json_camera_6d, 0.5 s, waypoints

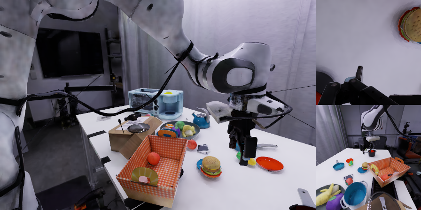R 260 169 510, 2 96 30, 9 -30 95, 88. Camera 446, -4 -96 -27
{"arm": {"position": [0.260, 0.169, 0.510], "rotation": [-0.995, -0.009, 0.095, 0.094, -0.296, 0.951], "gripper": 0.088}}

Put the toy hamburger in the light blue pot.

{"arm": {"position": [0.211, 0.162, 0.583], "rotation": [-0.981, -0.019, 0.191, 0.189, -0.269, 0.945], "gripper": 0.088}}
